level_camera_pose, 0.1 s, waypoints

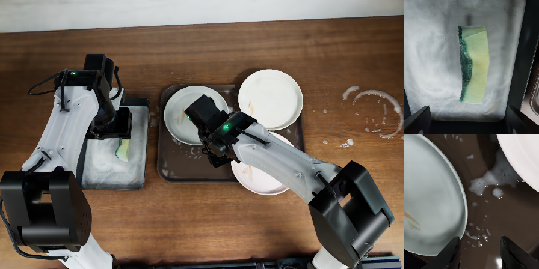R 22 816 286, -12 96 27, 40 29 -87, 33. L -224 780 301, -2 100 -2, 100 2 2, 61. Camera 892, -1 93 36, 100 1 0
R506704322488596527540529413033 L444695325498600498600502502061

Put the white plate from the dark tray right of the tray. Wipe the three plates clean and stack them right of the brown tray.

R505704323487595527539530413033 L445695327500600499600500502060
